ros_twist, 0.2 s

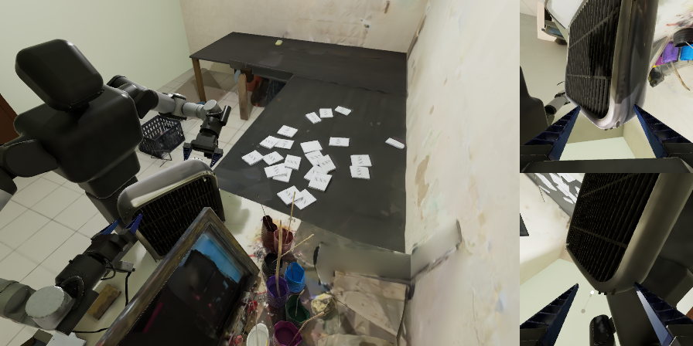R 267 -160 319, -16 97 -16, -87 -22 -45, 103. L 299 163 301, 23 -92 -32, 96 27 -9, 103. Camera 845 -381 969, -31 64 -70, 90 43 -1

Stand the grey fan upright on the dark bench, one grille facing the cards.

right_twist: {linear: {x: 0.002, y: -0.095, z: -0.046}, angular: {x: -0.09, y: -0.02, z: 0.35}}
right_gripper: {position: 0.103}
left_twist: {linear: {x: -0.058, y: 0.016, z: -0.023}, angular: {x: 0.04, y: 0.02, z: 0.32}}
left_gripper: {position: 0.103}
